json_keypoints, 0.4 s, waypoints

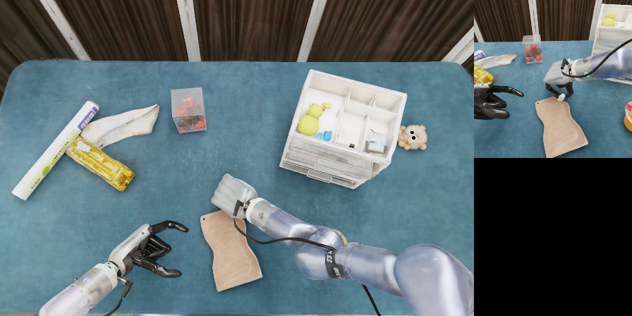R 422 -17 18, -21 -6 -98, 46 87 -15, 26, tips -22 99 115, -39 122 137, -37 82 86, -50 86 73, -62 84 60. L 297 101 128, -2 -100 -5, 88 1 -48, 98, tips 8 75 137, 21 159 140, 25 85 86, 40 87 72, 54 84 62. Camera 232 -14 857, 36 0 -93, 4 -100 1
{"right": {"points": [447.8, -9.9, 135.3, 411.8, -37.4, 21.9, 433.1, 3.1, 14.7], "thumb": [-21.9, 98.9, 114.9], "index": [-39.0, 122.0, 136.9], "middle": [-36.6, 81.8, 86.4], "ring": [-49.8, 85.8, 73.4], "little": [-62.1, 84.3, 60.1]}, "left": {"points": [298.9, 220.7, 134.6, 348.4, 101.3, 100.2, 244.9, 100.4, 156.5], "thumb": [7.7, 74.5, 137.2], "index": [21.1, 158.6, 140.2], "middle": [25.5, 85.0, 86.4], "ring": [40.4, 87.1, 71.9], "little": [54.0, 83.7, 62.0]}}

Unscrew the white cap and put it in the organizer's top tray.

{"right": {"points": [448.0, -9.0, 122.6, 412.6, -35.4, 8.9, 432.7, 2.8, 2.2], "thumb": [-22.0, 98.8, 115.0], "index": [-39.0, 120.9, 136.6]}, "left": {"points": [298.9, 220.7, 134.4, 350.6, 101.3, 98.9, 242.5, 100.4, 157.6], "thumb": [7.7, 74.8, 137.1], "index": [21.1, 158.3, 140.3]}}
